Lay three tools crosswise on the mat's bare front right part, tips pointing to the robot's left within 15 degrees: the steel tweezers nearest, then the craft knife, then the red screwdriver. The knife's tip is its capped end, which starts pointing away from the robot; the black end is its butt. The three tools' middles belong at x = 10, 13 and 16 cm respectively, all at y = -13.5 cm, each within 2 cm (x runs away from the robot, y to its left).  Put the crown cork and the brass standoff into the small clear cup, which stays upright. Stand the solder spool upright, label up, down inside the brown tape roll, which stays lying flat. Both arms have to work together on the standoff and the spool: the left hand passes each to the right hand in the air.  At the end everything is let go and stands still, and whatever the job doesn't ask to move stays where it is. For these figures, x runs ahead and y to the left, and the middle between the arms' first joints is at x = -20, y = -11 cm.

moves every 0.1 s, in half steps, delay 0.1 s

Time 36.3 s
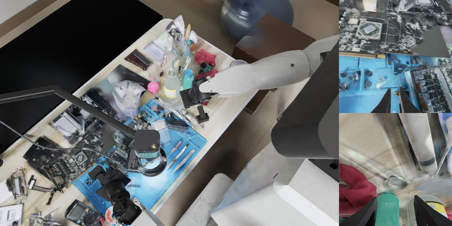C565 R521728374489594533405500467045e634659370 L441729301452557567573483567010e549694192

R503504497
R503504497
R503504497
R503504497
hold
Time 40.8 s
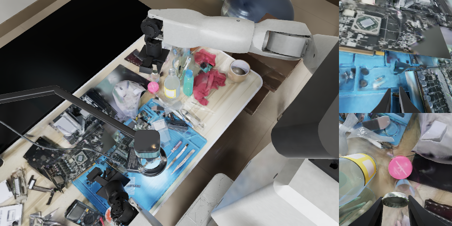C565 R486710397499598482405504530031e592655380 L441732303456556570571473565010e548694193

R507520547
R503528519e498486510
R498528504e498486510
R497518503
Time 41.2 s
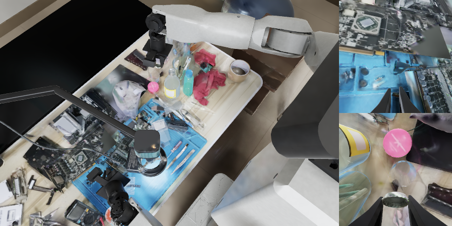C565 R489715405498598482405504532031e592653381 L442732303456556570571473565010e548694193

R491504508
R493502504
R493504498
R494500500e497490508
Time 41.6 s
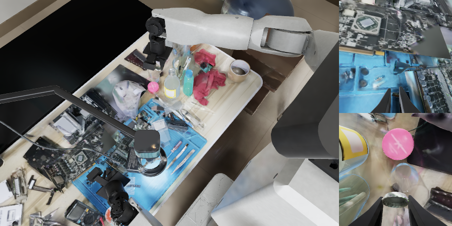C565 R488718405498598483405504532031e592653381 L442732303456556570571473565010e548694193

R496498501e497488508
R498494504
R494486511
R495488510
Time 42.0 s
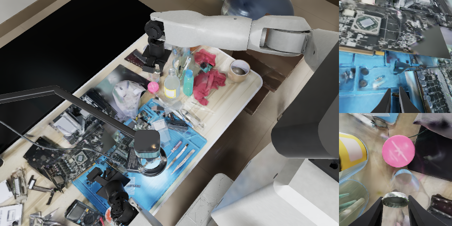C565 R488719403498598482405504531031e591652381 L442732303456556570571473565010e548694193

R500494506
hold
hold
hold
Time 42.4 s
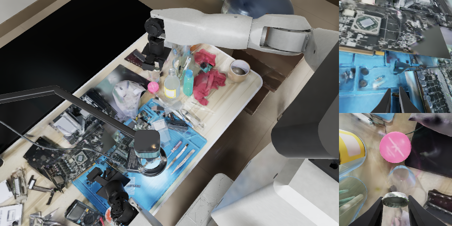C565 R487718405498598483405503532031e591652382 L442732303456556570571473565010e548694193

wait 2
R495506497 L498500501
R492512494 L497502503
R491518492 L498504504
R489522491 L497504503
R489526488 L497504503
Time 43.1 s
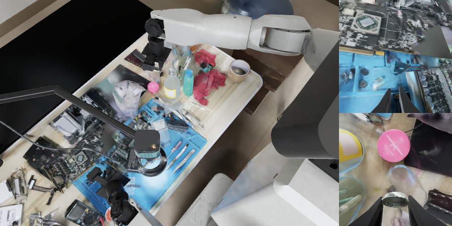C565 R487720405497598482406503533031e591652381 L441733303456556570571473565010e547694193

R492526491e489498499 L497502503
R496522495e491496502
R500516497
R494500505500502500514
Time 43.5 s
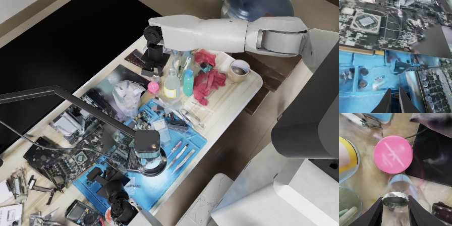C565 R486725403498598482405504532031e589653381 L441733303456556570571473565010e547694193

R494498502502500499510
R496498498500500500509
R496498495
hold
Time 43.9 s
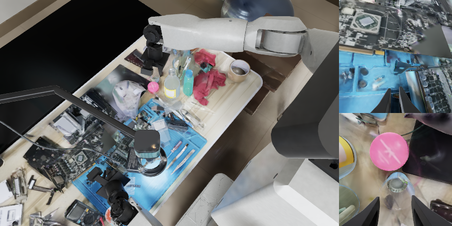C565 R486725404498598483406504533039e588653381 L441733303456556570571473565010e547694193

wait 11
L498500504
L500500506
L500500506
L500500506
L500502506
L501500507
L500500506
L500500506
L498500507
L500500506
L500500506
L498500507
L500500506
L500500506
L498500507
L498500507
L498500507
L500500506
L500492500
L502484496500502500500
L503482495493512504500
L502484493487522506500
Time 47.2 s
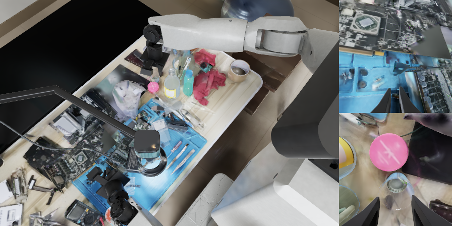C565 R485725404498598483406504533039e588653381 L442732303457556570571474565010e546694192

L499490490475538511500
L492486488468548515500
L489484491465554517500e342476420
L488484489463556519500e325464421
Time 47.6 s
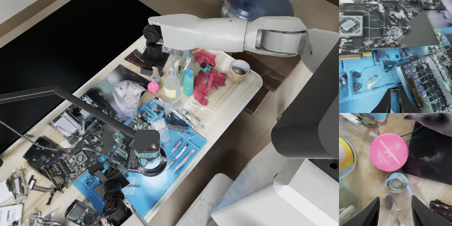C565 R485725404498598483406504533039e588653381 L443730303470564571585484551010e533693183

L493488492463564519500e311450423
L492488488465570520500e297434428
L488490486466576522500e285420436
L488492486466582522500e281408447
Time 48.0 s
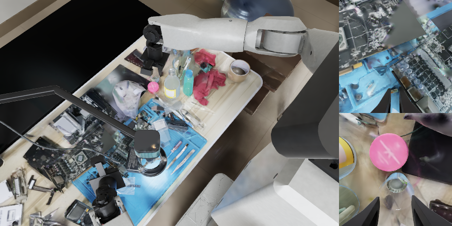C565 R485725404498598483406504533039e588653381 L444729304483571568596496528010e512688175

L488496484469590522500e282398460
L488498484473596521500e289392474
L483500480477600520500e304392491
L479502479480602520500e324400508
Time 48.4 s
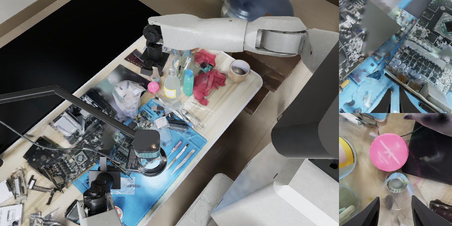C565 R485725404498598483406504533039e588653381 L447728305499576565600503498010e492681171

L475504477485594519500e354414518
L475504477486586517500e380430527
L473504481489570515500e410448528
L473502487492554512500e436464527
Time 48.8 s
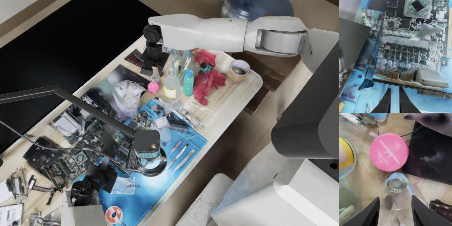C565 R485725404498598483406504533039e588653381 L448730304523581554587508452010e471670173

L476498494497534508500e462478523
L484496503498518504500
L498502501498510501500
L504508499498508501500
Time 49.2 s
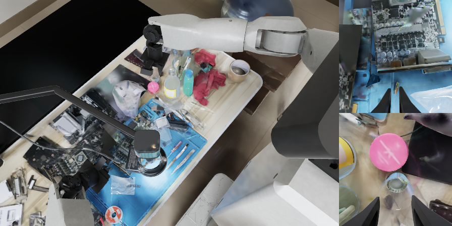C565 R485725404498598483406504533039e588653381 L444729303530583547574511433010e464666176

L501508502
L503512500
L503508500
L504504502
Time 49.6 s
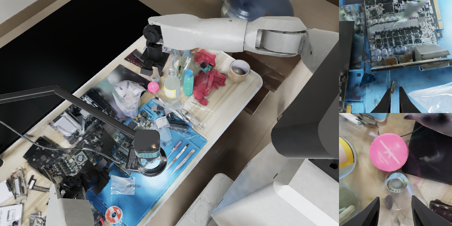C565 R485725404498598483406504533039e588653381 L444731302530584545572510432010e463666177

L505502503
L504502502
L504500502
hold
hold
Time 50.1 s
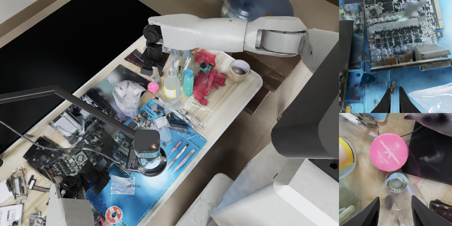C565 R485725404498598483406504533039e588653381 L444732302530584545572511432010e463666177

hold
L504502505
L508504506
L509504508
L511504506
L507502505
L505502503
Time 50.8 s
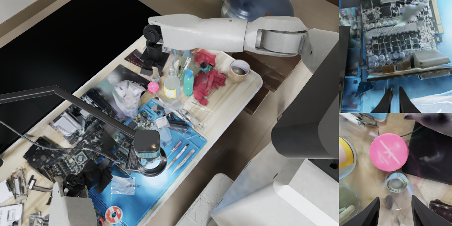C565 R485725404498598483406504533039e588653381 L446732303531584545572511431010e464667178

L503502503
L503502503
hold
hold
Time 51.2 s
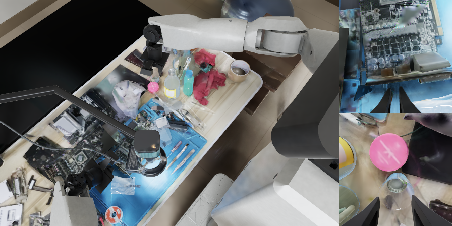C565 R485725404498598483406504533039e588653381 L446733304531584545572510431010e464667178

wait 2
L500504500
L498506501
L498506501
L498508501
L502506499
L502506496
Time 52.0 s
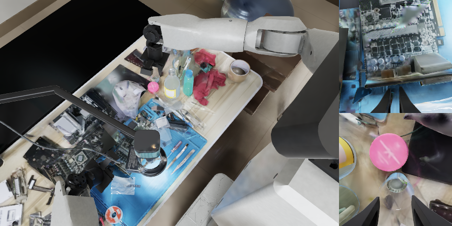C565 R485725404498598483406504533039e588653381 L447733304531584545572511431010e464668179

L505504493
L505502490
L506502489
L508502491
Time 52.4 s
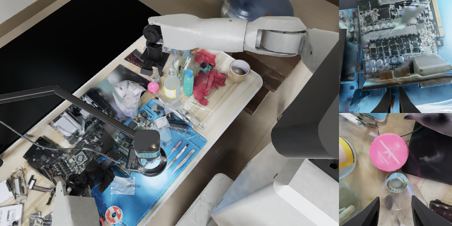C565 R485725404498598483406504533039e588653381 L447734304531584545572511431010e465668178

L504500489
L504500489
L501496492
L499492493
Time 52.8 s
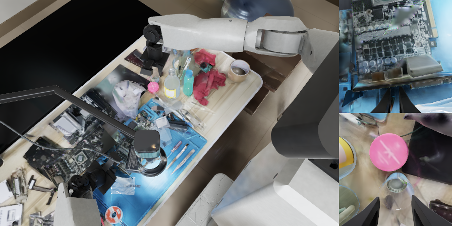C565 R485725404498598483406504533039e588653381 L449734303531584545572511431010e465667177

L500494494
L500498494
L500500494
L499502496
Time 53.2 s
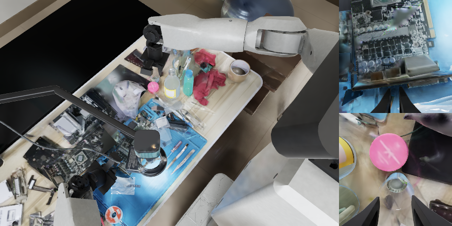C565 R485725404498598483406504533039e588653381 L449733302531584545571511431010e465667176

L499502496
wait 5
L496498498502502499505
L492498499502502499505
L487498498
L486498499
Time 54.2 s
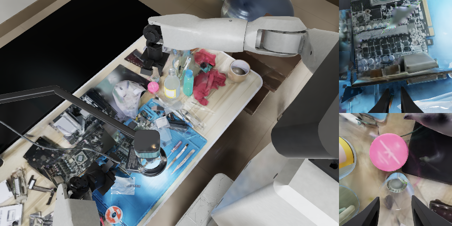C565 R485725404498598483406504533039e588653381 L448733302531584545571511431014e465667176

L489498499
L487498501
L490496501
L490494501
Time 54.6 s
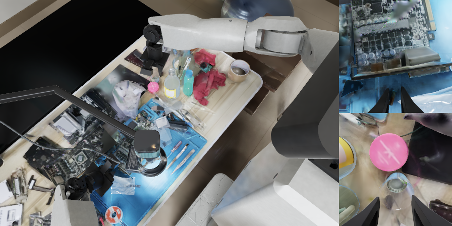C565 R485725404498598483406504533039e588653381 L447734301532584545571510431014e465667176

L491494502
L493496504
L495496504
L497496503
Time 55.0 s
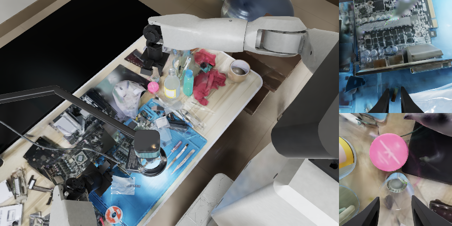C565 R485725404498598483406504533039e588653381 L446734301531584545571510431014e464666176

L498496504
L498496504
L498496504
hold
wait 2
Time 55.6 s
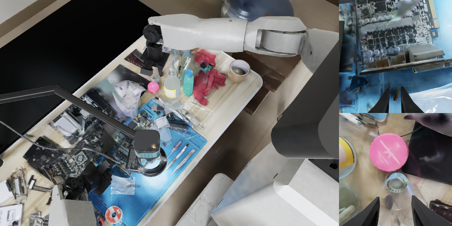C565 R485725404498598483406504533039e588653381 L446733301531584545571511430014e464666176

hold
L499508498
L499516498
L499516498
L502510499
L503504500
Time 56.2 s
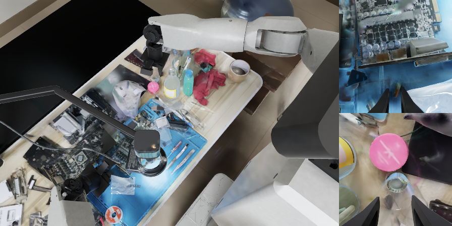C565 R485725404498598483406504533039e588653381 L444735300531584545571510431014e464666176

L503504500
L503504500
hold
L504500502
hold
L504500502
L507500502
L507500502
L506502500
L506502500
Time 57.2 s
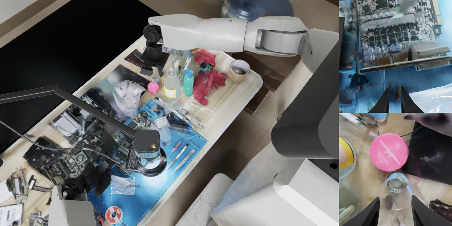C565 R485725404498598483406504533039e588653381 L445734301531583545571511431014e464666177

L504502499
L504502499
L504502499
L503502497
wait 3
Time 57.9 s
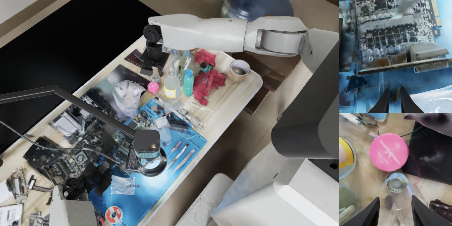C565 R485725404498598483406504533039e588653381 L445735301531583545571511431014e464667177

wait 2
L500502500
L500502500500500500485
L500502500500500500485
L503502497497500500495
L503502497499500498495
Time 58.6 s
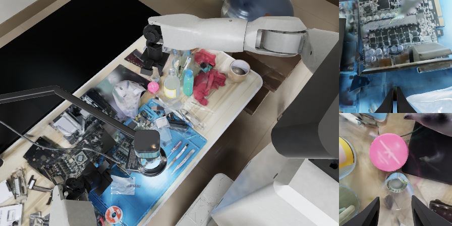C565 R485725404498598483406504533039e588653381 L445734302530583546572512431005e464667177

L503502497499500498495
hold
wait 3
R499470498 L498478494
R499440498 L494454487
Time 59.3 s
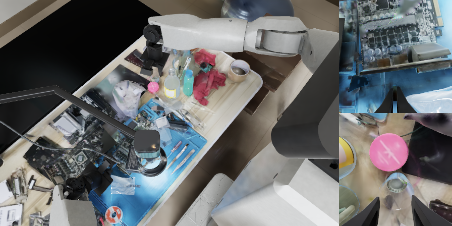C565 R485724404498598482406504533039e588652381 L445734301531584545572511431005e464666176

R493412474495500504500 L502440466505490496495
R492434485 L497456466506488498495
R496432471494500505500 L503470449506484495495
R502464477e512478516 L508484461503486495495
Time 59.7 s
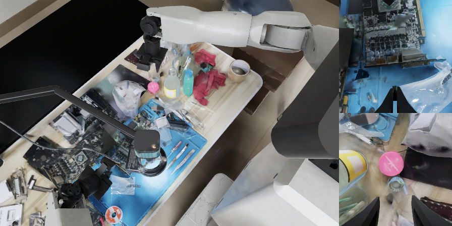C565 R483711399495598480405502533039e590650383 L447725297531581549575510435005e465662169

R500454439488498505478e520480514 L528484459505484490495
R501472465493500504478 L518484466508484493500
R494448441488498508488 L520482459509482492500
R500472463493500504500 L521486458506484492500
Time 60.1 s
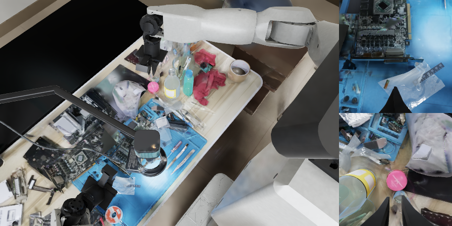C565 R482703389493596473405502532015e593647385 L452722290531577556582508444000e468659159

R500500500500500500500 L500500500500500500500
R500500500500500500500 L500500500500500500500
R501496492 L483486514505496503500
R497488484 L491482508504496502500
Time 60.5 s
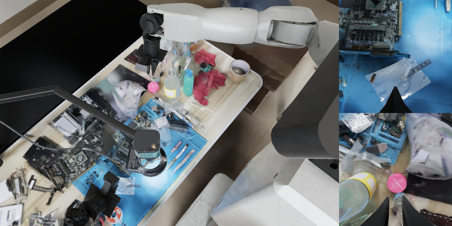C565 R482701386492596472405501531016e593647385 L454722287532575558584506446000e470657155

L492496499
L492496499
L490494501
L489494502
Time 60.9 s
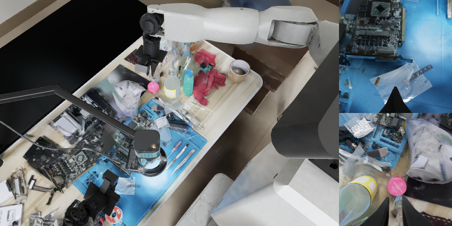C565 R482700385491595471405501531016e594647385 L454721287531574559585506447000e471657155

L491496502
L496498501
hold
L491502511498512501516
L486506517497526503516
L471504531497534505514
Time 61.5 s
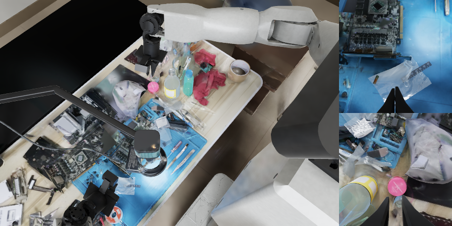C565 R482700385491595471405501531016e594647385 L454722287535576555582505442007e469657156

L467502542497536505500
L470500542498530504500
L472500541498524504500
L482506531498518501500
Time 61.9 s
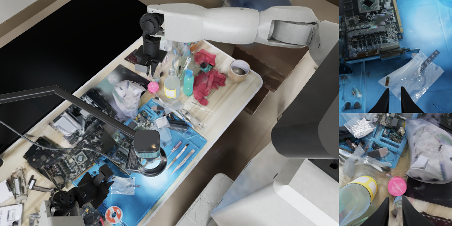C565 R482700385491595471405501531016e594647385 L449724291543579544567504426014e463660167

L490512525498514501500
L496514517501508502500
L502516509
L504514505
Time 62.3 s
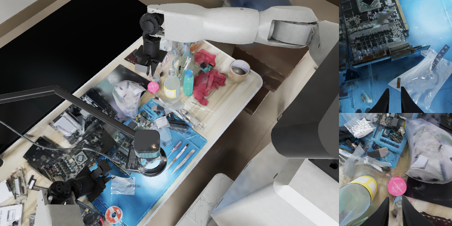C565 R482700385491595471405501531016e594647385 L447726295546580539561504421014e461662174

L504514502
L504508505
L504504505
L505502503
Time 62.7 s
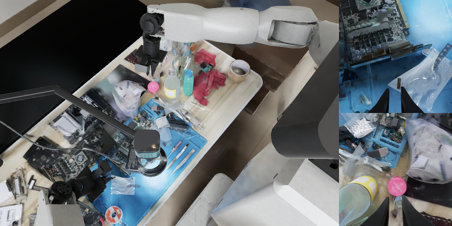C565 R482700385491595471405501531016e594647385 L447727295546580539561504421014e461663175

L504502502
L503502503
L503502503
hold
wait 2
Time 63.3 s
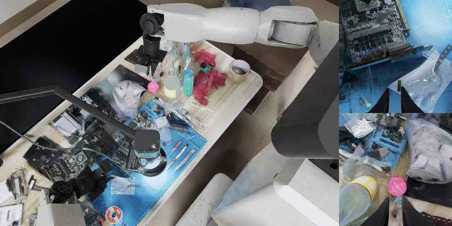C565 R482700385491595471405501531016e594647385 L447728295546579540561504421014e462663175

hold
L506506500
L511514501
L514516501
L514514501
L508508501
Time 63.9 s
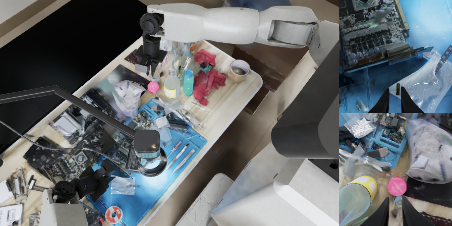C565 R482700385491595471405501531016e594647385 L448730296546579540561505421014e462664175

L504504499
L503504500
L502504499
hold
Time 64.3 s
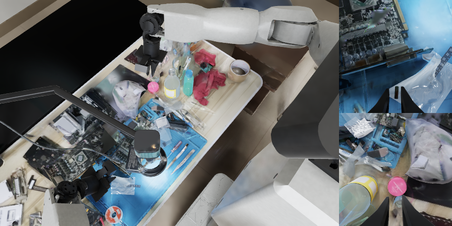C565 R482700385491595471405501531016e594647385 L449731296546579540561505421014e463664175

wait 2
L504504499
L506508498
L507512499
L506512500
L503508500
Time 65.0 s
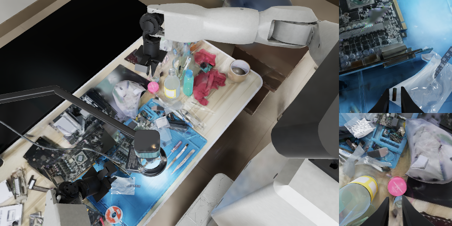C565 R482700385491595471405501531016e594647385 L450732296546579540561504421014e463665175

L500504500
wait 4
L497502500
L494502500
L494502500
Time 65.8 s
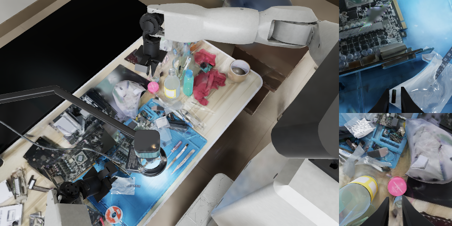C565 R482700385491595471405501531016e594647385 L450733296546579540560505420014e463665176

L494500500
L494500500
L494500500
L496502498
L496502498
L496502498
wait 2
L497500500500500500485
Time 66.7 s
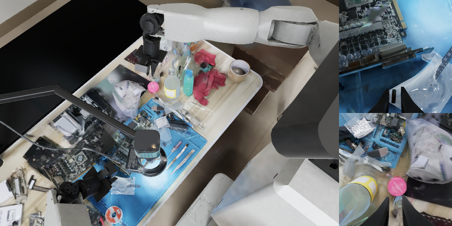C565 R482700385491595471405501531016e594647385 L450733296547579540560504420014e463665176

L497500500500500500485
L502502496497502500495
L506500500
L504500499
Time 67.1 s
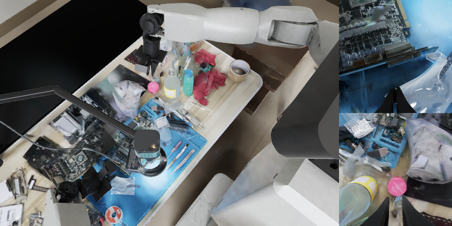C565 R482700385491595471405501531016e594647385 L449733296546579540561505421004e463665176

hold
hold
L504498502
hold
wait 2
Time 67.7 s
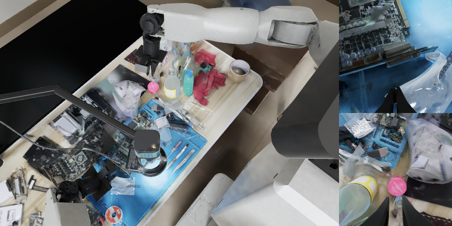C565 R482700385491595471405501531016e594647385 L449733296546579540560505420004e463665176

hold
L500486497
L496472493
L493466492
L489468494
L492480497
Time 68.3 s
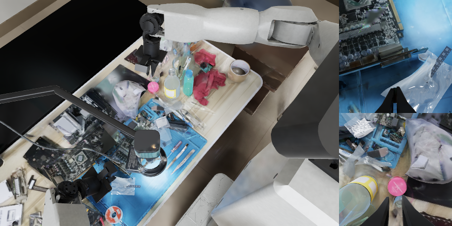C565 R482700385491595471405501531016e594647385 L450730294547580538559503420004e462664175

L496488501
L497494503
L497494503
L497494503
L497496503
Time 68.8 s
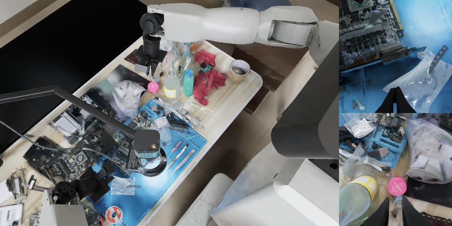C565 R482700385491595471405501531016e594647385 L449728294546580538559504420004e462663174

hold
hold
L511484480506486498496
L521474463509476495496
L525484452503482495496
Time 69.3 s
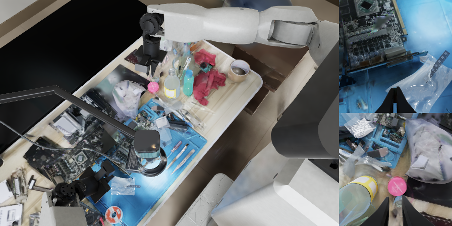C565 R482700385491595471405501531016e594647385 L450725294545578544564507424004e463662171

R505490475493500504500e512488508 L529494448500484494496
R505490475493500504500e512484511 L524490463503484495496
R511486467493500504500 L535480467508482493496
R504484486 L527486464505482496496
